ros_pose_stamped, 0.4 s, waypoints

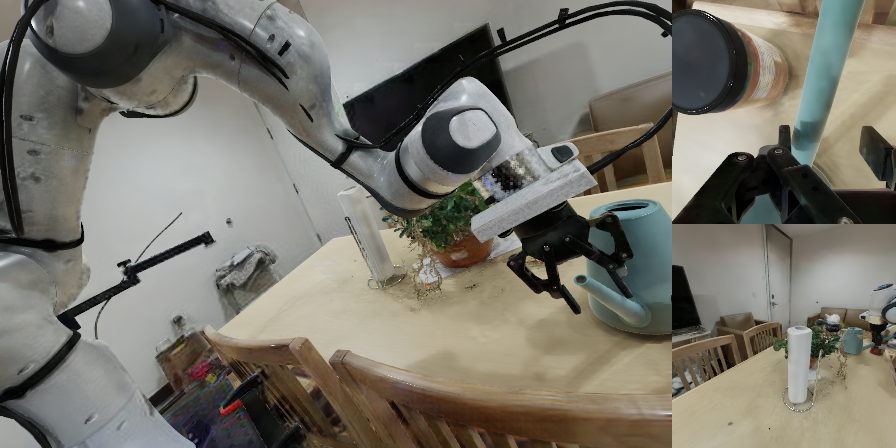R 576 -362 103, -6 -38 -92, -45 84 -31, 51. Camera 159 -549 426, 47 85 -22, 75 -52 -40
pose: {position: {x: 0.5760, y: -0.3619, z: 0.1032}, orientation: {x: 0.220, y: -0.956, z: 0.181, w: 0.073}}
gripper: {position: 0.0514}

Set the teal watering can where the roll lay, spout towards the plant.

pose: {position: {x: 0.5881, y: -0.3785, z: 0.0826}, orientation: {x: 0.228, y: -0.951, z: 0.197, w: 0.063}}
gripper: {position: 0.0511}
